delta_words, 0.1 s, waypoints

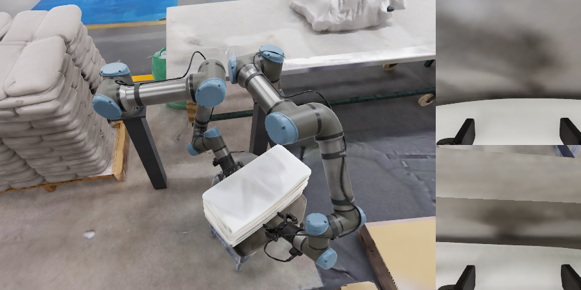R 211 1119 460, -51 52 68, -80 1 -60, 88. L 73 1119 638, 43 69 -59, 80 0 59, 87. Camera 843, -2 78 63, 100 3 0

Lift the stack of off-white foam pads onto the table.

R left 2 away 2 tipnear 1 L right 1 tipaway 0
